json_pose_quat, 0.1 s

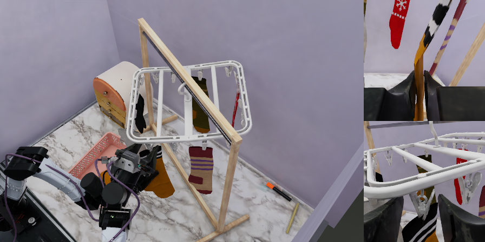R 350 -106 456, 88 25 41, 28 -96 -1, 49. L 356 -112 309, 87 -28 41, -43 -83 35, 11. Camera -86 -638 1371, 48 43 -76, 67 -74 0
{"right": {"position": [0.350, -0.106, 0.456], "rotation": [0.124, -0.540, -0.072, -0.830], "gripper": 0.049}, "left": {"position": [0.356, -0.112, 0.309], "rotation": [0.288, 0.544, 0.024, 0.788], "gripper": 0.011}}

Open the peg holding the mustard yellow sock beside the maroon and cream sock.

{"right": {"position": [0.348, -0.108, 0.460], "rotation": [0.125, -0.535, -0.068, -0.833], "gripper": 0.050}, "left": {"rotation": [0.288, 0.543, 0.024, 0.788], "gripper": 0.000}}
